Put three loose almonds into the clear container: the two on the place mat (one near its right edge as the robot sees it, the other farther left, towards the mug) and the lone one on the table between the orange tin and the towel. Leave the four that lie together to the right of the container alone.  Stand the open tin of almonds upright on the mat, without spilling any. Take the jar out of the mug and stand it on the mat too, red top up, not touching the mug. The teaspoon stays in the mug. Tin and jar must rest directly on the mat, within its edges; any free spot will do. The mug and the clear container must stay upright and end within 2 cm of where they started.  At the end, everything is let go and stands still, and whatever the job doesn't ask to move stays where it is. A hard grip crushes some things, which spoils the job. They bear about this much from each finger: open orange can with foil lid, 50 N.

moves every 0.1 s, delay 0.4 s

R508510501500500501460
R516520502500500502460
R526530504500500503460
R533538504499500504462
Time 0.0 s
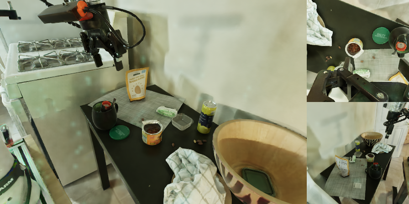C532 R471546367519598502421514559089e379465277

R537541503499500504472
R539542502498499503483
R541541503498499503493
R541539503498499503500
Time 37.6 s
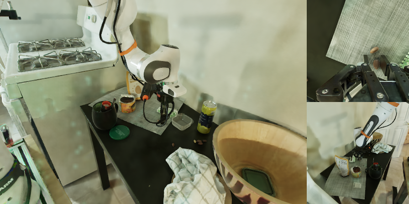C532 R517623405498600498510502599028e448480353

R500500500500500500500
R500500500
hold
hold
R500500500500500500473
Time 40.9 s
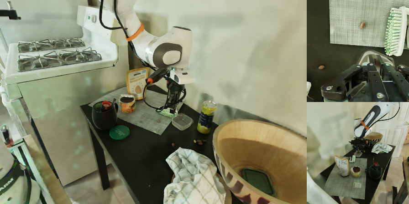C532 R528607403500600501549499587011e447475348

R515513501499520501490
R511512502499514500490
R508510503499511500490
R506509503499508500490
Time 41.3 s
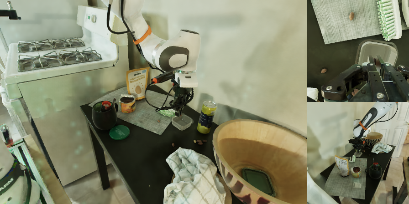C532 R535611401500600501570499571011e449479351

R505508502499507500490
R505507502499506499490
R506507502500506499490
R506507502500506499490
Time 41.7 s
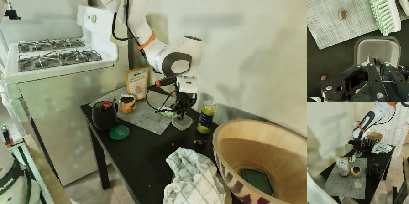C532 R536615400499600500577501563011e452482353

R506505502500506498490
R507502503500504498490
R506499503500503498490
R506497504500503499490
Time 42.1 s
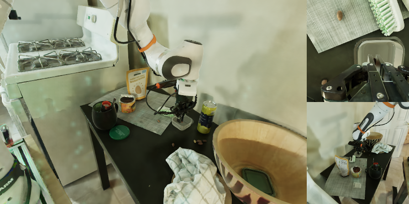C532 R536618400498600500580501560011e452484354

R505496504
R505497503
R504498502
R501499502
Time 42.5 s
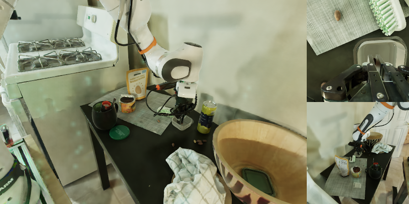C532 R536620400499600500581501559011e453485355

hold
R498500501
hold
hold
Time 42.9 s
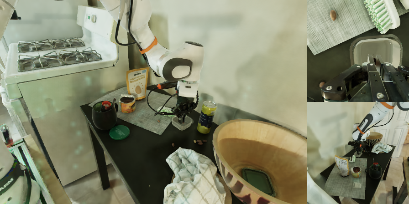C532 R538619401500600500582500557011e453485355

R499499498
hold
hold
hold
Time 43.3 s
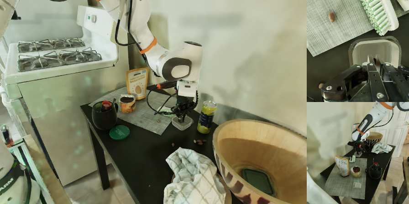C532 R538619401500600500582500557011e452485356

hold
R500499500500499500514
R500499500500499500511
R500499500500499500511
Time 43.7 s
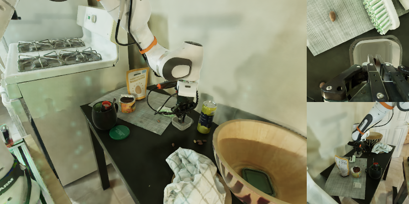C532 R538619401500600500582501557011e452485356

hold
hold
hold
hold
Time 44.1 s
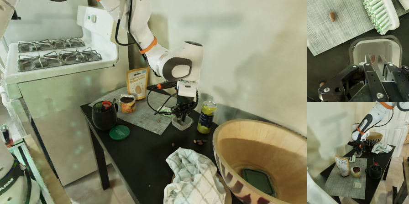C532 R538619401500600500582501557023e452485356

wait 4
R499486500
R499472500
R493459500500500500510
R487450500500500499510
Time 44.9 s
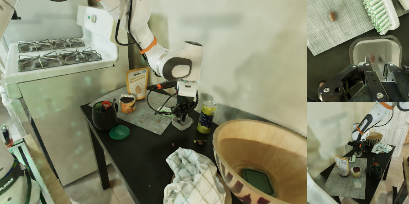C532 R538619401500600500582501557022e452485356

R473461501499501499506
R459477501
R449493501
R445503500
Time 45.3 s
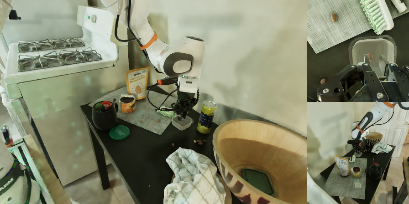C532 R538611402499600501581500558032e450482354

R448506499499503498500
R451506499500503497500
R460514497500503497500
R470521496500502497500
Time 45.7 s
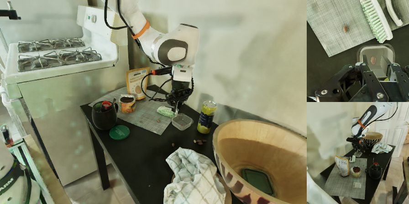C532 R527606405497600500581502559031e444476352

R481519495500502497500
R490522495501503497500
R496522497501503497500
R499523499501503498500
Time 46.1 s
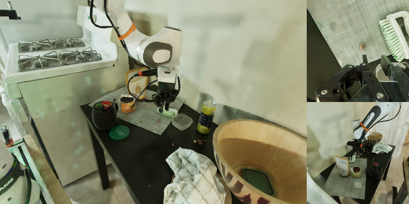C532 R515610407497600499581503559031e440474352

R500523500501503498500
R501520501502503498500
R502518502502503498500
R503516502502503498500
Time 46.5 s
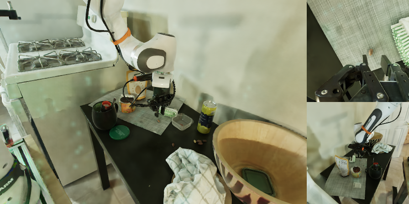C532 R512615405498600498581502559031e440474353

R503515502502503499500
R503515503502503499500
R504515503503503499500
R504512504503503498500
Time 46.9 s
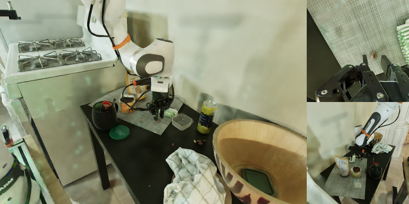C532 R511619405499600498581503559031e440476355

R505510504503502498500
R505507504502502498500
R504506504502502499500
R504505504502502499500
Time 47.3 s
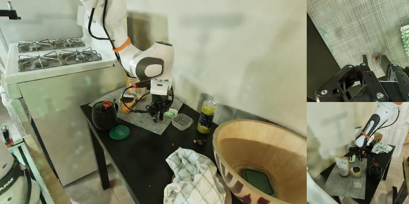C532 R511622405498600498581503558031e441477356

R504505504502502499500
R504505503
R503504502
R502502501
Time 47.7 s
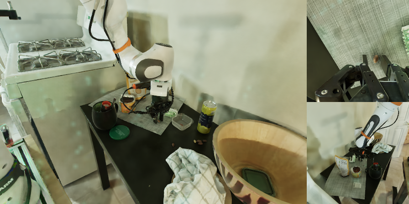C532 R511623405499600498582502558031e442478356

hold
hold
hold
hold
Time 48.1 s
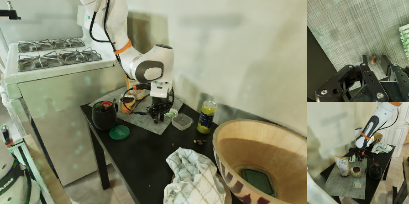C532 R512624405499600499582501557031e442479356

R499500500500500500469
R499500500500500500469
R499500500500500500473
R499501499500500500484
R499500499500500500492
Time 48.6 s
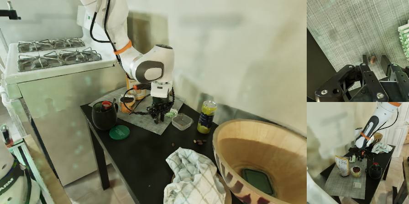C532 R512624406500600500582500557027e442479357

R499500499500500500492
R499500499500500500492
hold
hold
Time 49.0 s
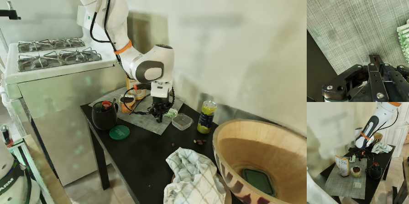C532 R513624406500600500582500557008e442479356

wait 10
R500485498500498500492
R501470498500497500492
R515455497500491500492
R528441494499485500492
R540447491499482501492
R548458490498481501492
R553472489498481501492
R540484491497485500492
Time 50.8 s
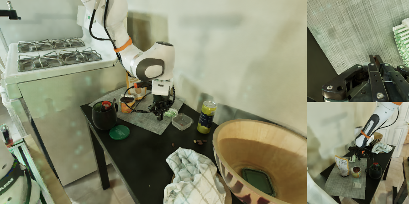C532 R515618406500600501579499561008e442477354

R536500494497486500492
R531511498497486500492
R530517499496486500492
R528515499496488500492
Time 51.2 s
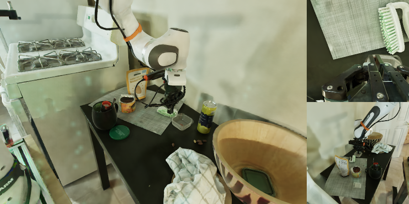C532 R527607403500600503568498574008e445475350

R523515500497491500492
R517513501497493500492
R513511502498495500492
R511509503498496500492
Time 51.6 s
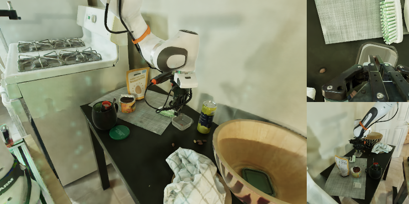C532 R534611401500600502558498581008e449478351

R511507503498497499492
R511506503499497499492
R511506503499497499492
R511507502499497499492
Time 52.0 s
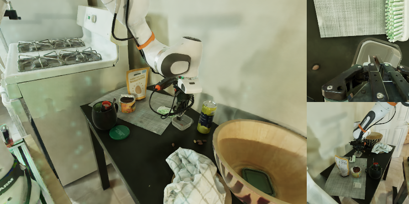C532 R535616401499600501555500584008e452482352

R511504503
R511501503
R511499504
R511497504
